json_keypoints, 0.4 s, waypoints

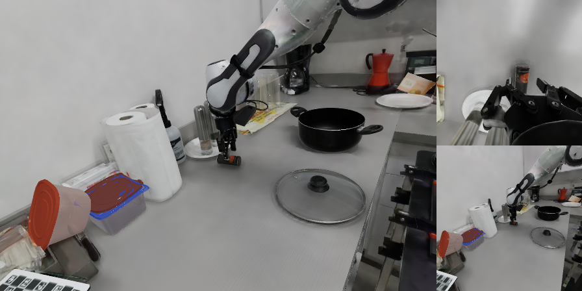R 735 -7 51, -3 -1 -100, -24 97 0, 68. Camera 234 589 483, 61 -65 -45, -77 -62 -14
{"arm": {"points": [738.4, -6.5, 171.0, 745.8, -50.3, 51.1, 724.5, 35.5, 51.1]}}

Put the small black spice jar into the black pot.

{"arm": {"points": [745.6, -7.0, 145.6, 756.1, -49.4, 25.5, 734.2, 35.8, 25.8]}}
